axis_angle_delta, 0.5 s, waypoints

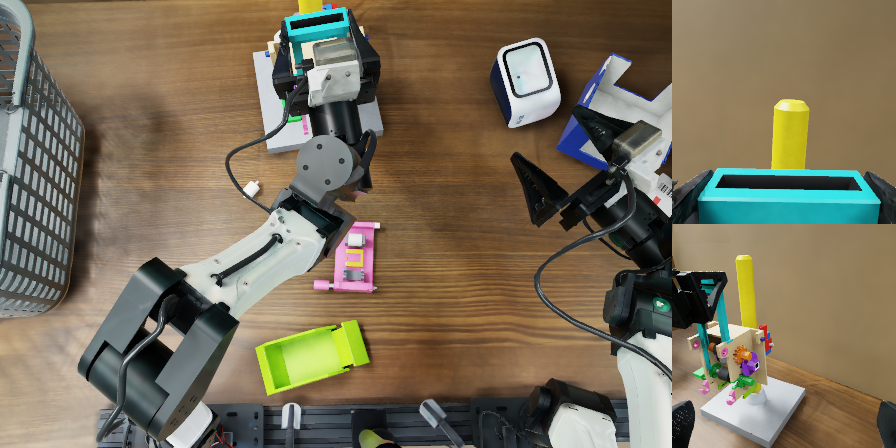R 317 -210 312, 81 59 -1, 59 -81 0, 94. L 451 55 341, 96 16 25, 15 -99 4, 72. Camera 44 41 903, 29 0 -96, -2 -100 0

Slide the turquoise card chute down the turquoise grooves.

right gripper: 9.5
left position: -0.3 -0.4 -1.3; rotation: 0.85 -0.20 -0.49 1.3; gripper: 3.1
